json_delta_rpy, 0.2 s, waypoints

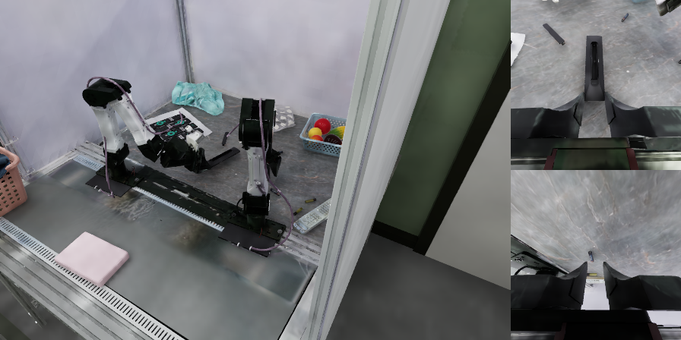R 210 -263 59, -4 -3 -100, 90 -43 -2, 31. L 178 12 41, 86 -35 -37, -36 -93 5, 44. Camera -712 -644 902, 70 33 -64, 43 -90 0

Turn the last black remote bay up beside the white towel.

{"right": {"position": {"x": -20.0, "y": -11.3, "z": -11.0}, "rotation": {"roll": -6.3, "pitch": 2.4, "yaw": 4.2}}, "left": {"position": {"x": -1.6, "y": 14.5, "z": -20.4}, "rotation": {"roll": 2.9, "pitch": -0.3, "yaw": 0.9}, "grip": 0.00}}
